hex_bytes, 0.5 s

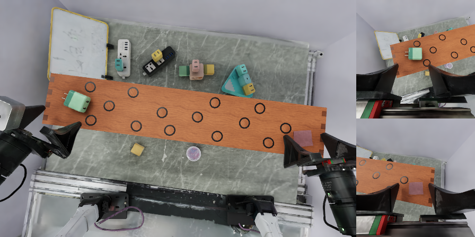R 312 457 -13, -7 37 93, 100 3 7, 91. L -269 432 34, 34 52 79, 92 -2 -39, 92. Camera 853, 1 100 7, 100 -1 0

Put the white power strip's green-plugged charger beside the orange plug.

8028087FE8047FB7F800B7F57FA816800800800000
